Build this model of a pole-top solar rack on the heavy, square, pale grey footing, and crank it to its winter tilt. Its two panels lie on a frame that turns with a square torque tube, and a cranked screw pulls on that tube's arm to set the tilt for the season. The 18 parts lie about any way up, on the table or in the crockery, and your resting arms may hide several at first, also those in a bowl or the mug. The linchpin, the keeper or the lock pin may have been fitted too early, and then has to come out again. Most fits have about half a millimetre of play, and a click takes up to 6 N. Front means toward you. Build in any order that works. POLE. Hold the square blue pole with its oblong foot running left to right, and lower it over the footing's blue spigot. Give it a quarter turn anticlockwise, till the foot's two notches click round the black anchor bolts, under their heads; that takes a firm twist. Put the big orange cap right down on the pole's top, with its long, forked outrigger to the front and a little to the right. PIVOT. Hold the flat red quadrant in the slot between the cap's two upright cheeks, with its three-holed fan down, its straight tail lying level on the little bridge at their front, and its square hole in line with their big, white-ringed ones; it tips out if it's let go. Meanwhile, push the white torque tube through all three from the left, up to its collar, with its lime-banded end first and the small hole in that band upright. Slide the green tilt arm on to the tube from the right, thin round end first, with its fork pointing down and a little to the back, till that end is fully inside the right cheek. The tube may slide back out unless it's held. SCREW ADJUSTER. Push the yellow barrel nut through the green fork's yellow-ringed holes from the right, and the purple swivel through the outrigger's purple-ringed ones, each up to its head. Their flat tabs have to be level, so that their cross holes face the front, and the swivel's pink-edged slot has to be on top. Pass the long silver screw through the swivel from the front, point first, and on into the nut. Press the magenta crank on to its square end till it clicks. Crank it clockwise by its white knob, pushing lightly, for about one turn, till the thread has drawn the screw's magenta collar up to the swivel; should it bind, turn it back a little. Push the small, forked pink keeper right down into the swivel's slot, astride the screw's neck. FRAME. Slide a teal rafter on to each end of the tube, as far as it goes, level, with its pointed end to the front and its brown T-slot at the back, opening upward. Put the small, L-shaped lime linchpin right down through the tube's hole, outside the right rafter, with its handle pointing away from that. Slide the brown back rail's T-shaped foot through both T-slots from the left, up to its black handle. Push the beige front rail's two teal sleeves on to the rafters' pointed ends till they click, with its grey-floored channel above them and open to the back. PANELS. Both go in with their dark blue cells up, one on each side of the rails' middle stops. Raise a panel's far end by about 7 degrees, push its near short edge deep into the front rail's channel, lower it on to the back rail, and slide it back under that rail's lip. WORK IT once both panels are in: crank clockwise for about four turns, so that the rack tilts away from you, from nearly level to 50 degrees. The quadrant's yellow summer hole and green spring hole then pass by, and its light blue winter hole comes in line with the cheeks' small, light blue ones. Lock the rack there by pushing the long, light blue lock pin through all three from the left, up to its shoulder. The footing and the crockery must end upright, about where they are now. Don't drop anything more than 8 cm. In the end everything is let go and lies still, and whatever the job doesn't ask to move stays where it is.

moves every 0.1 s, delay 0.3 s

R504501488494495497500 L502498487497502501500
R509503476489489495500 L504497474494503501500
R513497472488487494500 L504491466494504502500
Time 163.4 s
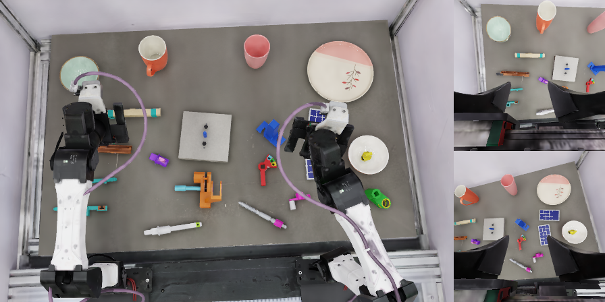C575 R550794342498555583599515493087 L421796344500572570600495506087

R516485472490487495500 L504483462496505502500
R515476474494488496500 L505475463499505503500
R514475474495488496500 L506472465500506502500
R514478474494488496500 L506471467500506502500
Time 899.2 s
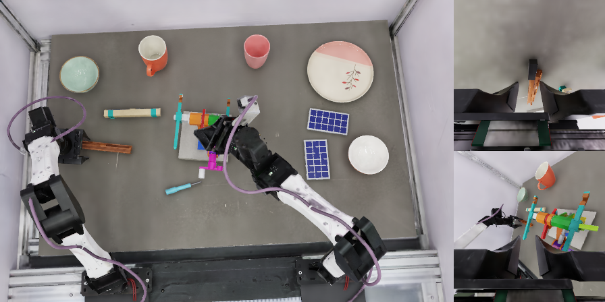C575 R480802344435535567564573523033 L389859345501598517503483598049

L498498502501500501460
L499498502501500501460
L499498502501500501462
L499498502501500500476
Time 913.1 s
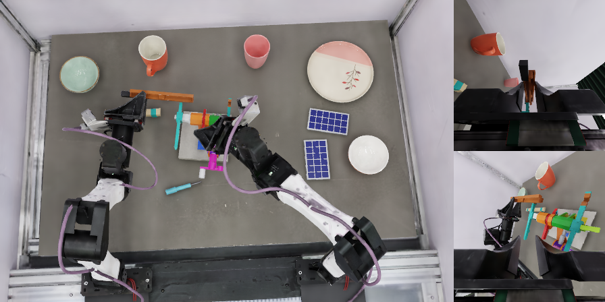C575 R480802344435535567564573523033 L440809371508494600505400494025

L499502501
L499502501
L504501500500499499490
L508500500
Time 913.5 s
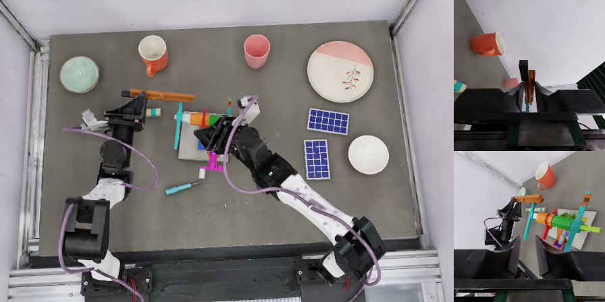C575 R480802344435535567564573523033 L440810371508494600505400493025

L508500500
L508499500
L505499500
L507500500
L508500499
L508500499501501500490
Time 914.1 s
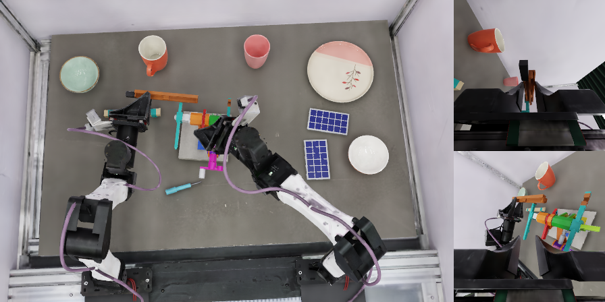C575 R480802344435535567564573523033 L443810371508494600505400493025

L505499500
hold
hold
hold
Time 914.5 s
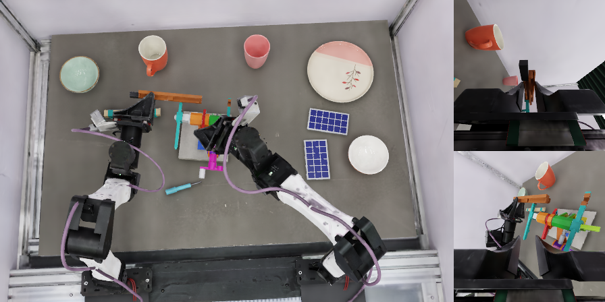C575 R480802344435535567564573523033 L445810371508494599504400493025

hold
L505499500500499500490
L508500500
L508500500
L507500501
L506499501
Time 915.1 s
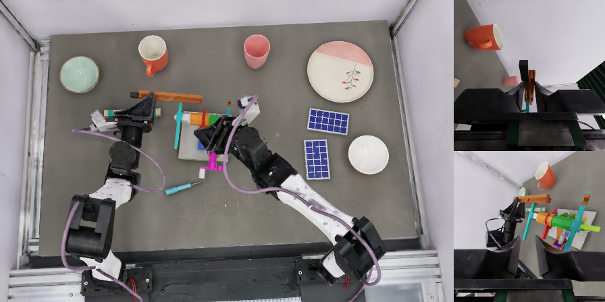C575 R480802344435535567564573523033 L447810371508493599504400493025

L508499500
L510499500
L509499501
L505499501
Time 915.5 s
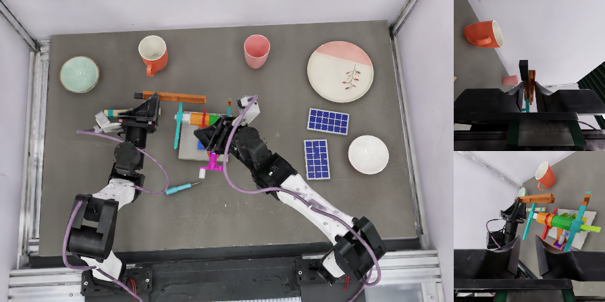C575 R480802344435535567564573523033 L449811370507493600504400493025

L504499501
L504498501
L504499501
L504498501
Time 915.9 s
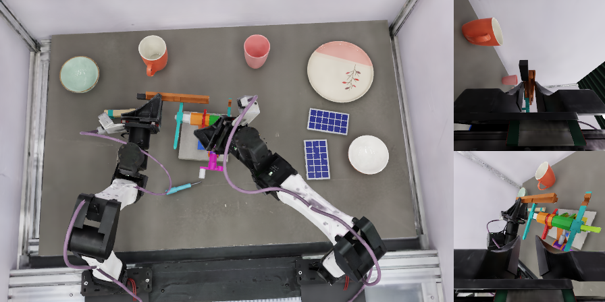C575 R480802344435535567564573523033 L450811370506493600504400493025

L504498501
L504499501
L504499501
L503499501
L503499501
L503499501
L503499501
L502500501
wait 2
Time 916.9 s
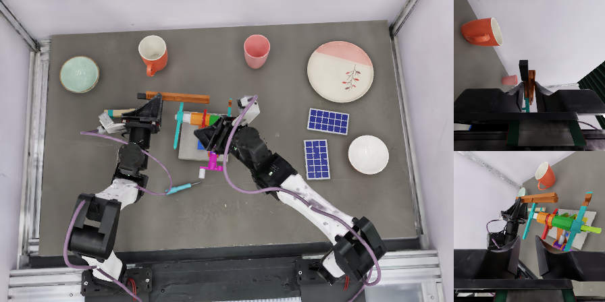C575 R480802344435535567564573523033 L450810371506493600505400493025

L506500500
L509501500500499500490
L510500500
L512500499
L514501498500502500490
L517501497500503500490
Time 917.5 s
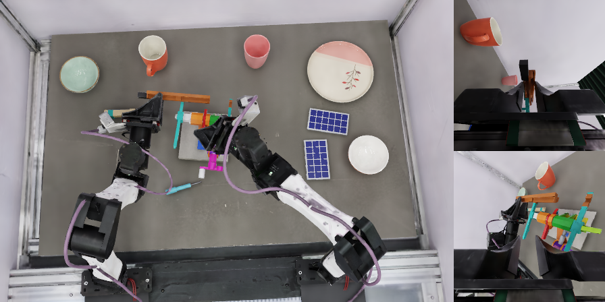C575 R480802344435535567564573523033 L451810371505493600505400493025

L519501496500504500490
L521501496500505500490
L521501496500506500490
L521501495500507500490
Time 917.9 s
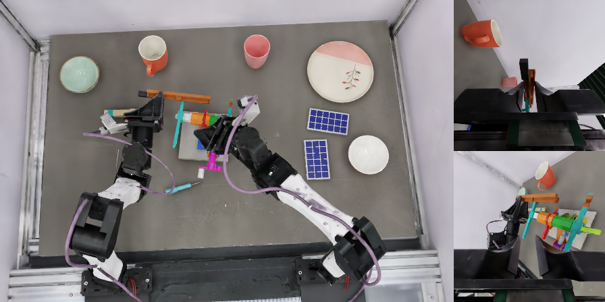C575 R480802344435535567564573523033 L451810371502493600505400493025

L520501495500507500490
L520501495500507500490
L520501495500507500490
L520501495500507500490
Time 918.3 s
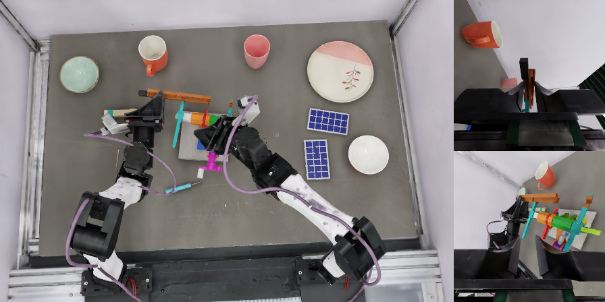C575 R480802344435535567564573523033 L451810372500493600505400493025

L519501495500507500490
L519501495499507500490
L519501495499508500490
L519501494499508500490
L519501494499508500490
